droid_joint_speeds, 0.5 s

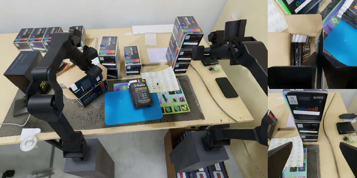R joints 0 71 73 -44 0 1, 353 -306 269, 75 1 -66, 0 -100 -2, 86. L joints -3 98 92 -71 14 42, 357 250 172, 20 -25 -95, -73 -69 3, 6. Camera -155 73 719, 58 -4 -81, -7 -100 0

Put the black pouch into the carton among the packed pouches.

[0.00, 0.00, 0.00, 0.00, 0.00, 0.00, 0.00, 0.00, -0.01, -0.22, 0.20, 0.00, 0.00, 1.00]
